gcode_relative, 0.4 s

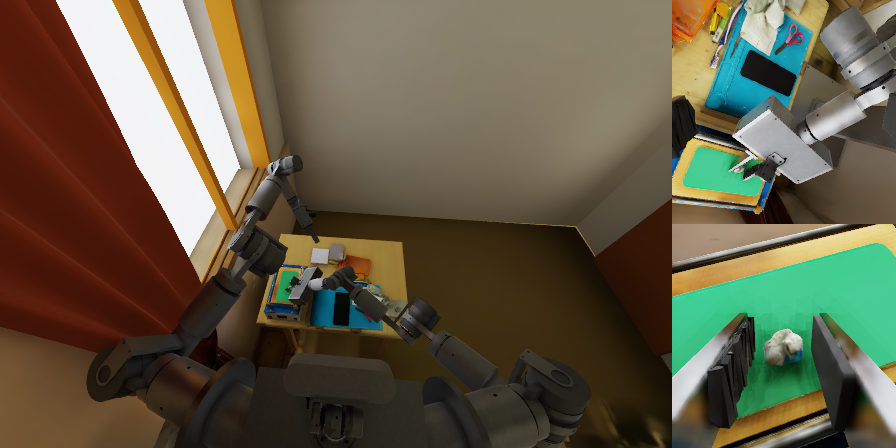R 478 250 132, 25 69 -68, 94 -34 0, 28. L 571 138 418, -28 -45 -85, -81 -35 46, 96. Camera -103 4 1277, 65 4 -76, 8 -100 1

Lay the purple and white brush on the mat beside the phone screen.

T1 G91 G1 X-2.1 Y-3.5 Z3.9 A0.0 B0.0 C0.0 S28.8
T2 G91 G1 X0.0 Y0.0 Z0.0 A0.0 B0.0 C0.0 S96.0
